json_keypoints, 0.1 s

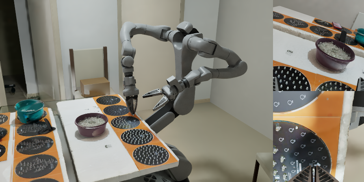R 418 123 86, -1 29 -96, -100 1 1, 4. L 364 264 204, 93 0 -37, 12 -95 29, 119. Camera 977 1675 840, -33 -88 -34, -94 35 0
{"right": {"points": [418.5, 87.9, 200.6, 429.4, 122.6, 85.6, 405.9, 122.9, 85.9]}, "left": {"points": [253.1, 264.3, 249.1, 372.5, 198.1, 224.5, 356.5, 330.4, 184.4]}}

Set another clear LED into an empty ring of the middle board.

{"right": {"points": [418.9, 87.7, 194.3, 428.3, 122.6, 79.5, 408.3, 122.8, 79.7]}}
